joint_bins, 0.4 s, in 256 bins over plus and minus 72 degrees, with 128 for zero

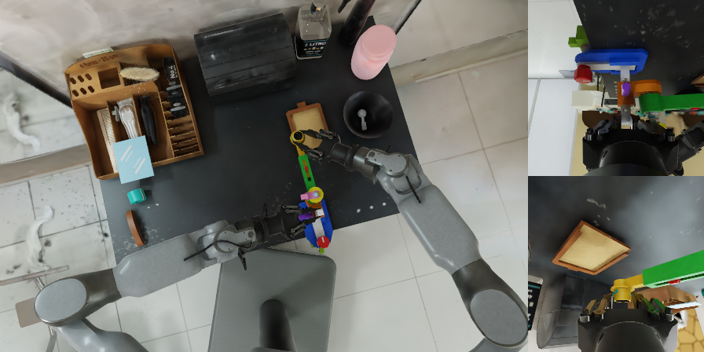R joints 46 62 -104 70 -79 4 31, 670 42 101, 32 78 -54, -92 40 2, 37. L joints 150 32 -100 -116 104 -5 -7, 464 -36 119, 36 -85 -39, 92 39 -1, 18. Camera 421 114 1150, 12 1 -99, 14 -99 1

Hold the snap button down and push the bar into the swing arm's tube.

131 124 127 137 125 125 122 66 128 128 128 128 129 128 128 13
